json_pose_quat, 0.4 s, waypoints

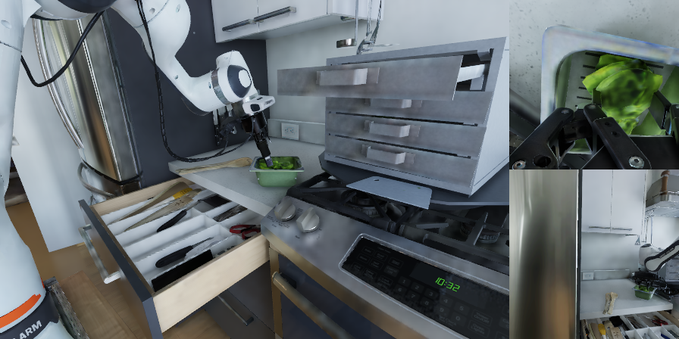R 673 56 73, 21 -20 -96, 67 74 0, 50. Camera 60 -500 339, 66 67 -33, 69 -72 -7
{"arm": {"position": [0.673, 0.056, 0.073], "rotation": [0.137, 0.355, 0.923, -0.054], "gripper": 0.050}}

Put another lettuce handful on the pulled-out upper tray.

{"arm": {"position": [0.672, 0.055, 0.125], "rotation": [0.137, 0.351, 0.925, -0.053]}}
